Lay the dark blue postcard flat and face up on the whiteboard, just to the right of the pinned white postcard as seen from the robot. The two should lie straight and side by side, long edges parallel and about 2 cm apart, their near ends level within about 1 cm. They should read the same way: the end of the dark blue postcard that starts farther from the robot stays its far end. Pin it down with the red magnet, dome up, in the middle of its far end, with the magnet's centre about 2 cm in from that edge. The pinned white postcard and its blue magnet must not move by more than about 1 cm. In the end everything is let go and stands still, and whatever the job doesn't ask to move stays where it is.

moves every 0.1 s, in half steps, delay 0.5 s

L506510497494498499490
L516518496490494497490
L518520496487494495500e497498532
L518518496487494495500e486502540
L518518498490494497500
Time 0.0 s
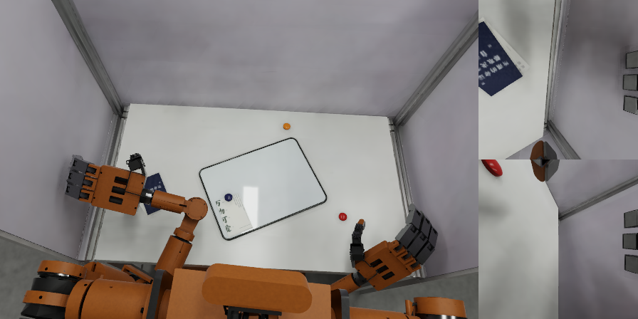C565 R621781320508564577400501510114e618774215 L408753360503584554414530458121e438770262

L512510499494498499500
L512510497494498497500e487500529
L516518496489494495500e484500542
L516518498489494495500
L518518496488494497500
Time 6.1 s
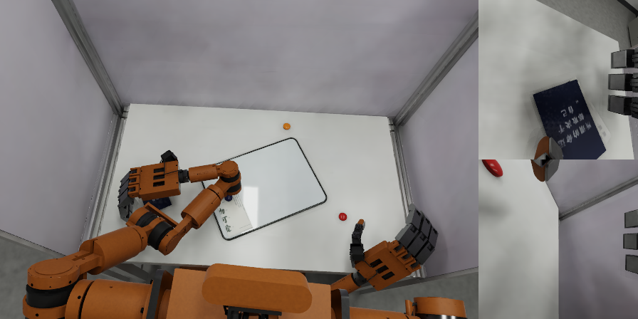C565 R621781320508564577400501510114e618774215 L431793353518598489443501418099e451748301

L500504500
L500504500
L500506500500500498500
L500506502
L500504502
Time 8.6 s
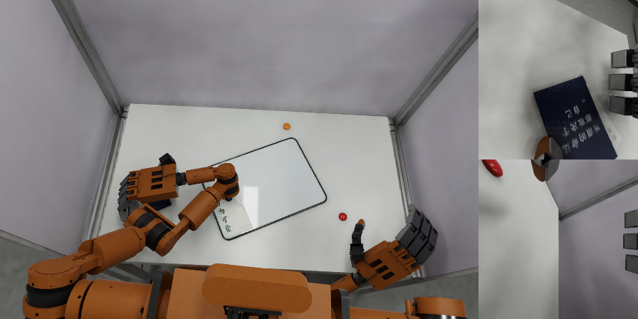C565 R621781320508564577400501510114e618774215 L430798353522597489443503418099e448751300

L504504502500500502500
L504504502
L502504502498500502500
L502504502
L504502502
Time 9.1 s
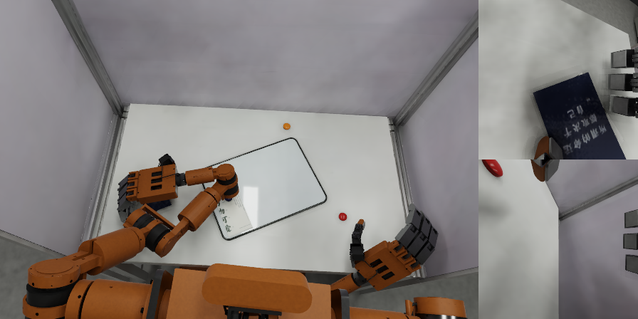C565 R621781320508564577400501510114e618774215 L429799353522597490443504418099e448751300

hold
hold
hold
hold
L498496500501500494500
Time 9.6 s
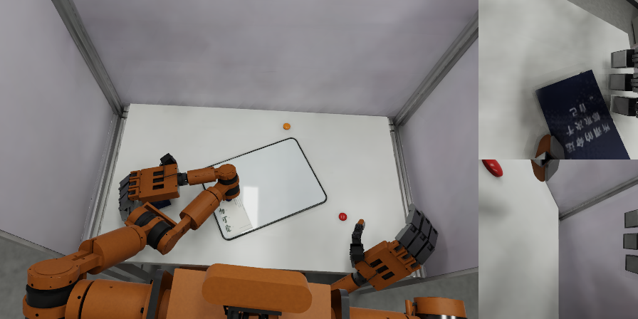C565 R621781320508564577400501510114e618774215 L430799353520597490443503418099e449749301

L498488500505500487500
L502492500505500491500
L502498502
L504500502
L504502502
L504502502
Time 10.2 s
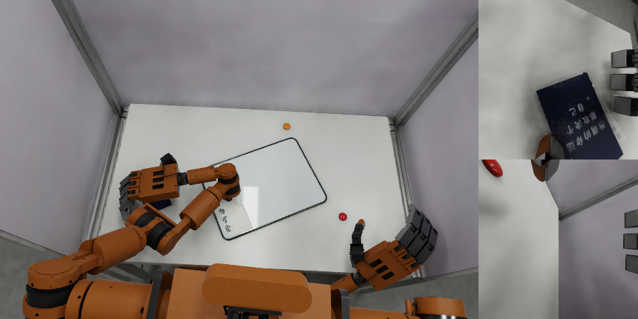C565 R621781320508564577400501510114e618774215 L431799353524597490443506418099e449750301

hold
L502502502498500502500
L502504502498500504500
L502504500498502504500
L500504500498502504500
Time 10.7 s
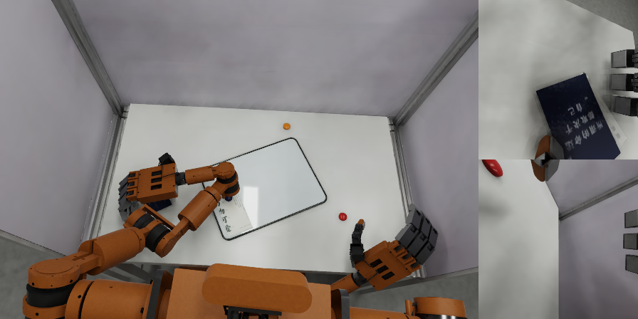C565 R621781320508564577400501510114e618774215 L431798353525596492444508418099e448751300

L500504500496500504500
L502504502496500504500
L502504502499500506500
hold
hold
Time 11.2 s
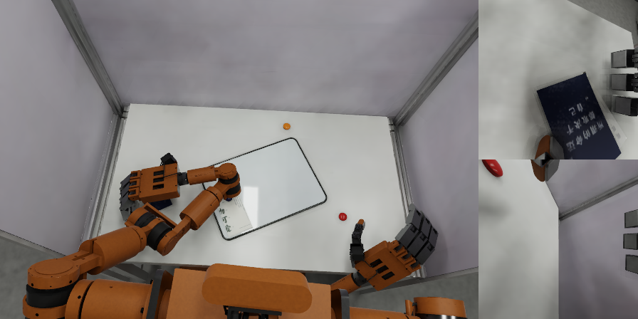C565 R621781320508564577400501510114e618774215 L431799354523597490443505418099e450749301

hold
hold
hold
hold
L494500499498500502491
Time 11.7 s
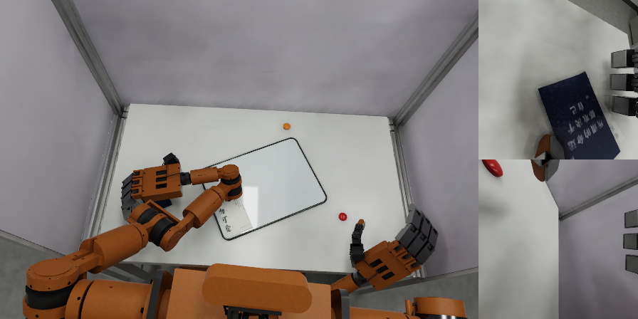C565 R621781320508564577400501510114e618774215 L431800354518598489443502418099e452746303

L488498497497502506491
L486500497497504508496
L487500495497504506494
L490500497498502504493
L492500497500502502492
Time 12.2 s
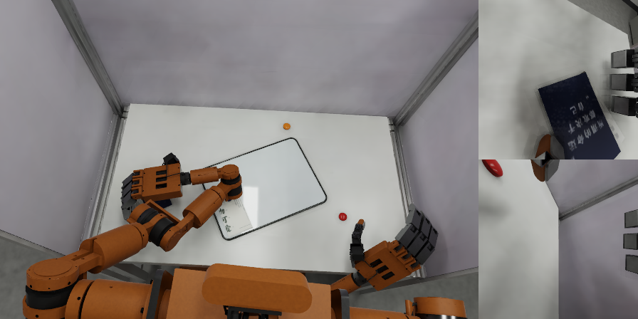C565 R621781320508564577400501510114e618774215 L432800354518598489443502418093e452746303

L496500496
hold
hold
hold
L500496500
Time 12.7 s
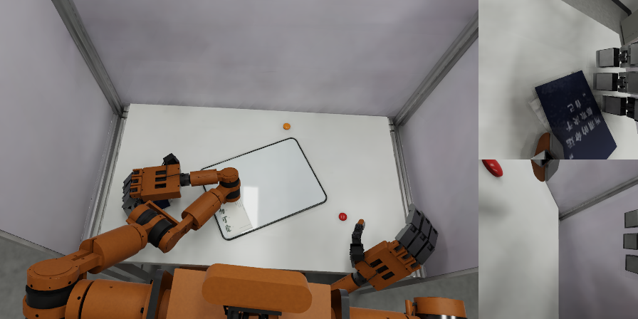C565 R621781320508564577400501510114e618774215 L429799354514598487440498420076e451747302

L500490498
L500480498
L500474500
L498472500
L498474500
L498486502
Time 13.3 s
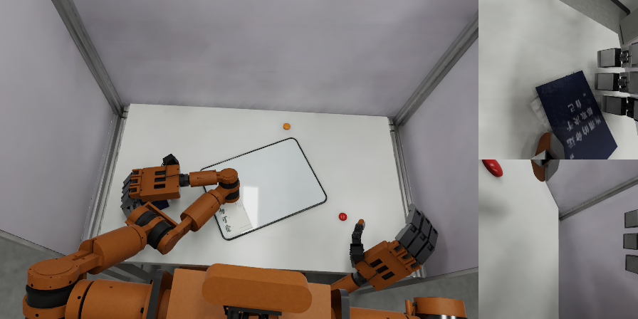C565 R621781320508564577400501510114e618774215 L429799353514598486440497420076e449749301

hold
hold
hold
L512496499500510502500
L524492498500522500500
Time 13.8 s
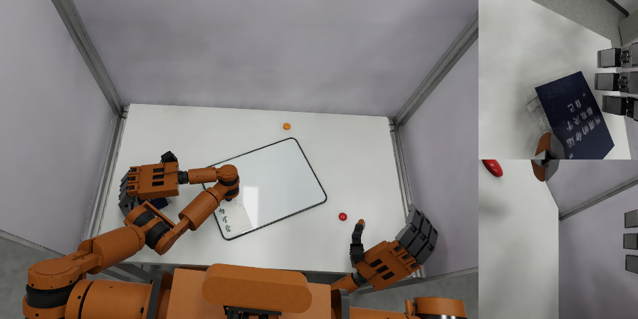C565 R621781320508564577400501510114e618774215 L429793353514598486440497420076e448750301

L524492498500524500500
L524494500500520502500
L526496499500520500500
L528496499500520500500
L524496500500518500500
L524494500500516500500
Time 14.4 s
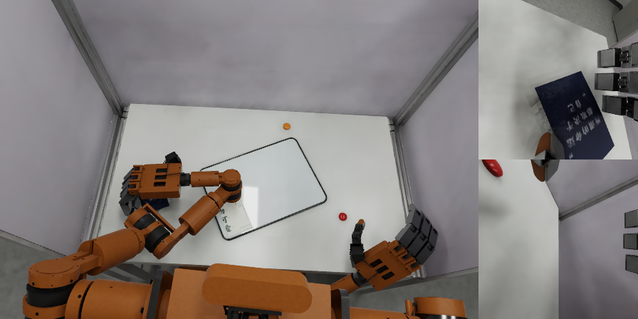C565 R621781320508564577400501510114e618774215 L432792353512598484433497426076e447753298

L526496501500516500500
L528496501500516500500
L528496499500518500500
L518498500500512500500
L518498500502510500500
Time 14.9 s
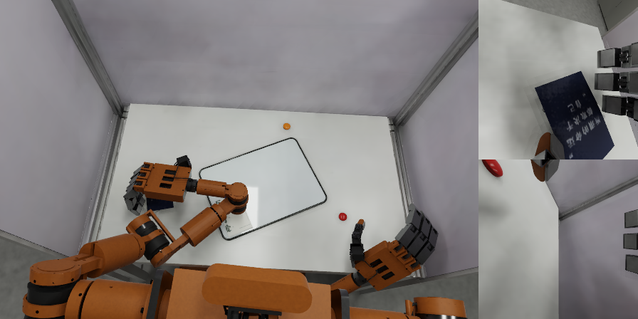C565 R621781320508564577400501510114e618774215 L437791353509598482421496438076e446756293

L524496502502514500500
L528496501500516500500
L528496501500516500500
L522498500500514500500
L522498500500512500500e494502505
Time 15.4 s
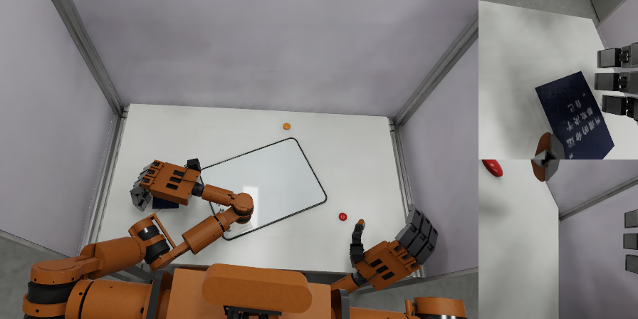C565 R621781320508564577400501510114e618774215 L444790353506598481413496451076e445758290

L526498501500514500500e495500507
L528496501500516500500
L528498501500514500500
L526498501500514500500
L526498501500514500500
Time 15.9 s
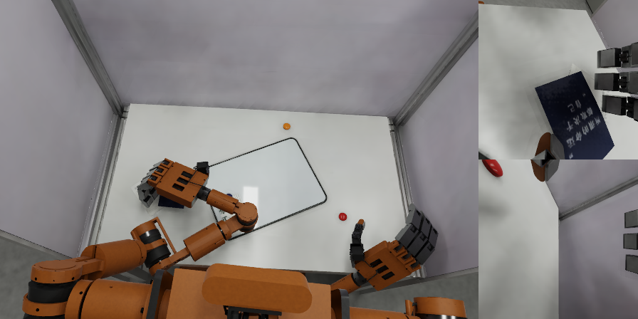C565 R621781320508564577400501510114e618774215 L451789353504598481407497464076e445759287

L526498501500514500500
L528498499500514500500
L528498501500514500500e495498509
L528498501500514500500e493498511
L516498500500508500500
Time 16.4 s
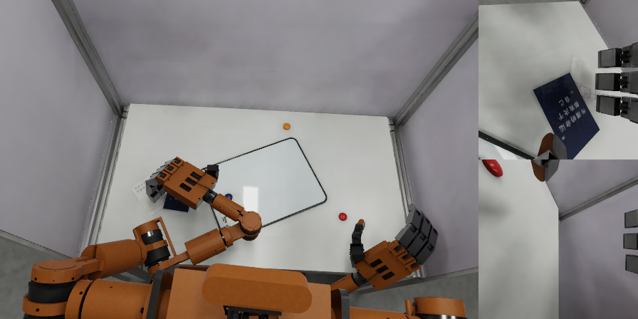C565 R621781320508564577400501510114e618774215 L458788353501598480403496476075e445760287

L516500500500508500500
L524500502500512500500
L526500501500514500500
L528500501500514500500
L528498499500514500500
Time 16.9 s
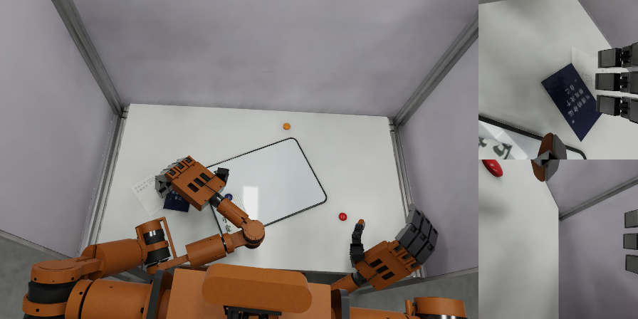C565 R621781320508564577400501510114e618774215 L466788353499598481401496489075e444760287

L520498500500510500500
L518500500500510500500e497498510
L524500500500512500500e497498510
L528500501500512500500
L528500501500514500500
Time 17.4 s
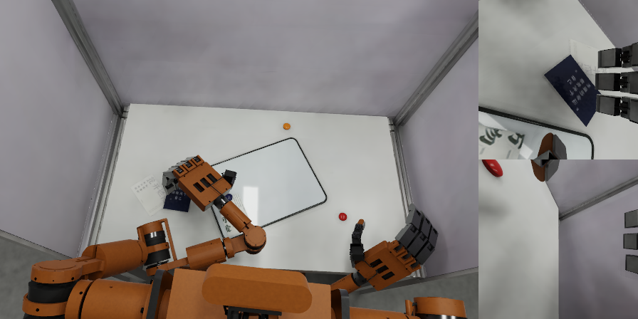C565 R621781320508564577400501510114e618774215 L472787354496598481400496500075e444760286

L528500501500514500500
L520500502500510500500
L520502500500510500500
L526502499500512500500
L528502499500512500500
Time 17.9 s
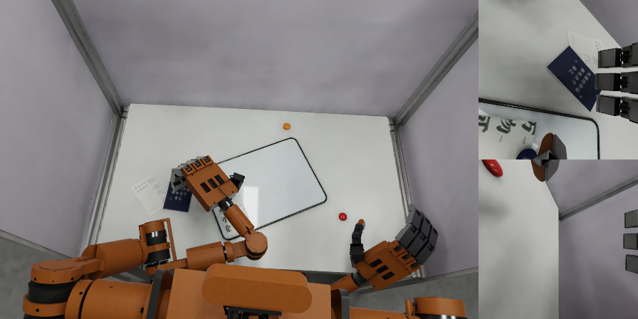C565 R621781320508564577400501510114e618774215 L479787354494598481401496511075e444760286

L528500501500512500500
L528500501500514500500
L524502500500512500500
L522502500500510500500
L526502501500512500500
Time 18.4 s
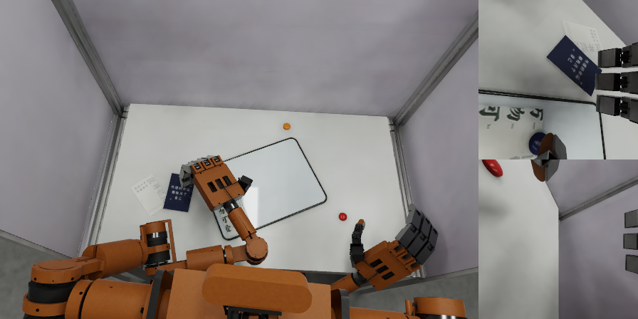C565 R621781320508564577400501510114e618774215 L485788354492598482403496522075e444760286

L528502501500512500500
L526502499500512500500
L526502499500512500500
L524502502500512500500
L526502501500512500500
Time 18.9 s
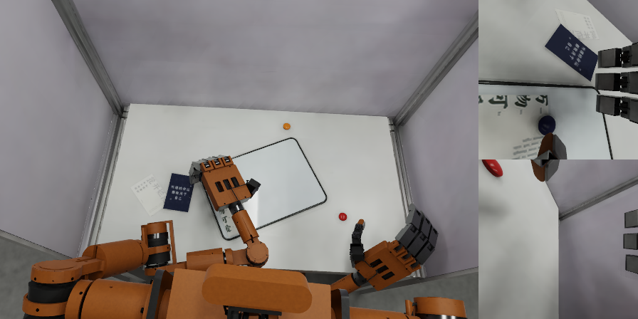C565 R621781320508564577400501510114e618774215 L492788354490598483406496533075e444760286

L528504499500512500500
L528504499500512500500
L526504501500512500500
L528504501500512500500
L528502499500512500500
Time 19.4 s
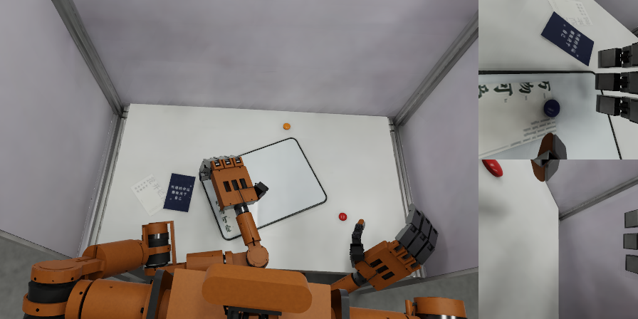C565 R621781320508564577400501510114e618774215 L500789354488598484410497544075e444760286

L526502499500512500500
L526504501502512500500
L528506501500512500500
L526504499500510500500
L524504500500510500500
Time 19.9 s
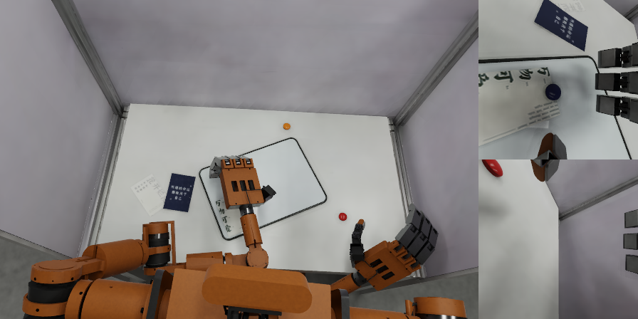C565 R621781320508564577400501510114e618774215 L507790354486598485416496554075e443760286

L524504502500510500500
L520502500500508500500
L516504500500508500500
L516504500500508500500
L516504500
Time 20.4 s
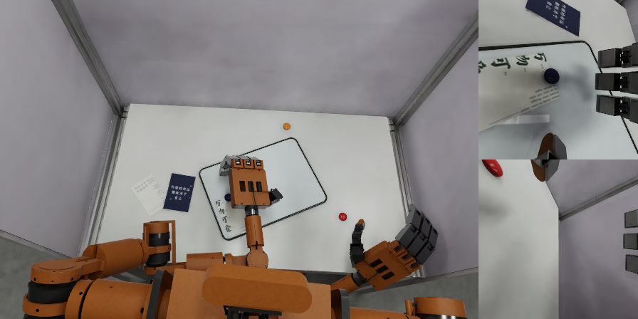C565 R621781320508564577400501510114e618774215 L513791354485598487421496561075e443760286

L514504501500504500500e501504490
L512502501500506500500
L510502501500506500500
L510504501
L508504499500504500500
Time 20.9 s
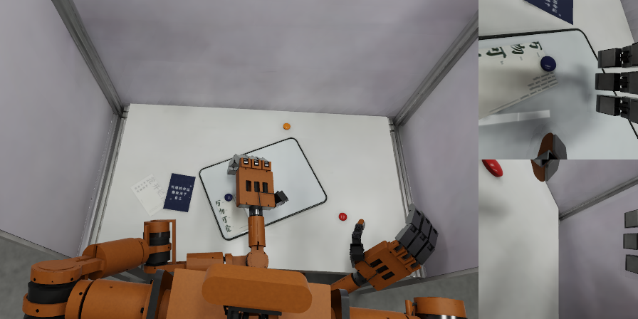C565 R621781320508564577400501510114e618774215 L519792354484598488427497568075e443760287

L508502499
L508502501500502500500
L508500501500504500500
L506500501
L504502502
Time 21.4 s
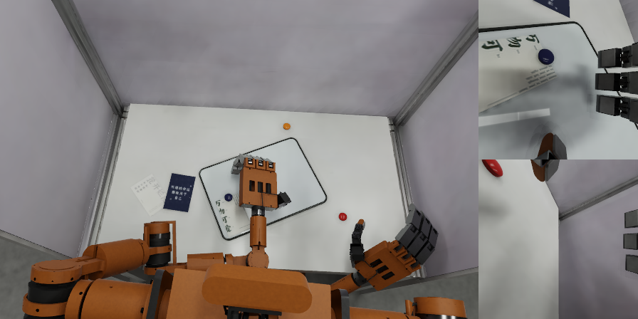C565 R621781320508564577400501510114e618774215 L522793354484598488430497571075e444760286

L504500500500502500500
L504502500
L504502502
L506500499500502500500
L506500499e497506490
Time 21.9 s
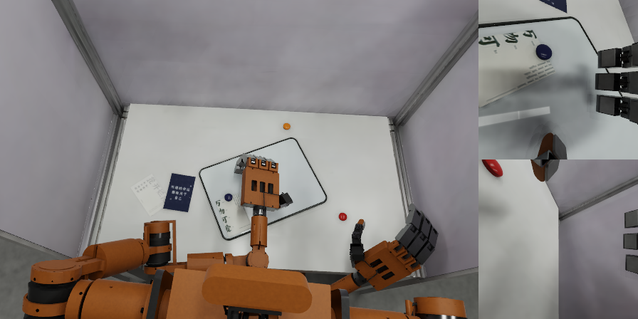C565 R621781320508564577400501510114e618774215 L524793354483598489432497573075e444760287

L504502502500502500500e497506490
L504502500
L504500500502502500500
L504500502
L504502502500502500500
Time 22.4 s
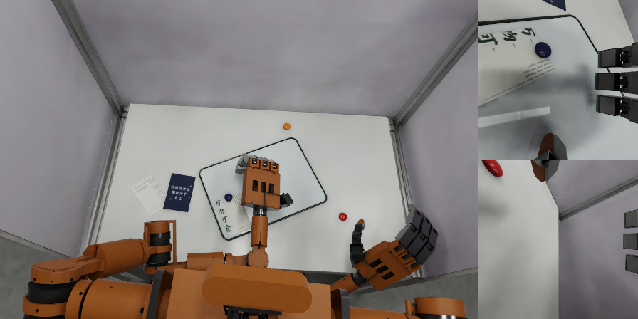C565 R621781320508564577400501510114e618774215 L525794354483598489433496574075e444760287

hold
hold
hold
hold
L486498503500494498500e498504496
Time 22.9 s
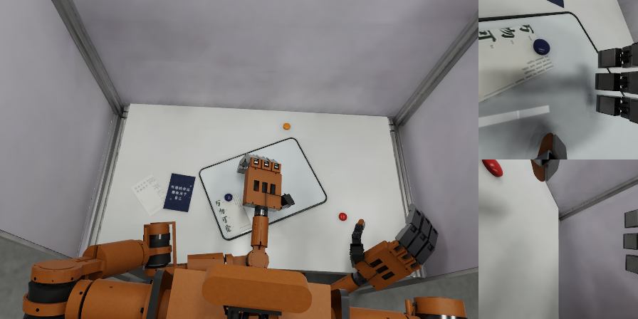C565 R621781320508564577400501510114e618774215 L527794354483598490434496575075e444760285

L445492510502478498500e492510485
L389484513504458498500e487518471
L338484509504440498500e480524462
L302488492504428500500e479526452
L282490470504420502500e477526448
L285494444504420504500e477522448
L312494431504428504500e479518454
